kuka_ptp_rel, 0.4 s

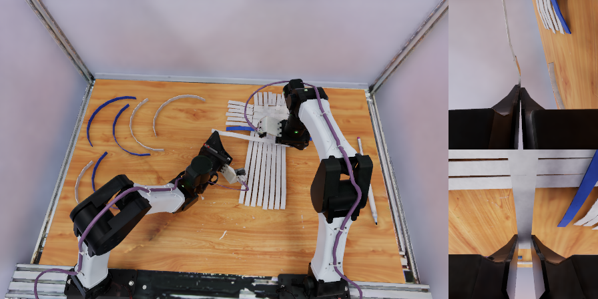R joints 7 130 113 -76 2 -77, 426 -290 71, -4 -3 -100, 99 -10 -3, 14. L joints -45 122 56 53 -18 98, 438 -13 102, 87 -43 -23, -11 28 -95, 1. Camera 49 -48 855, 41 1 -91, 2 -100 0

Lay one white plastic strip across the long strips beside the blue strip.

R: PTP_REL {A1 -4.02, A2 5.18, A3 7.35, A4 -1.96, A5 -3.01, A6 -4.11}
R: GRIP(0.0)
L: PTP_REL {A1 -0.28, A2 6.43, A3 7.40, A4 0.61, A5 2.65, A6 -3.35}
L: GRIP(0.0)
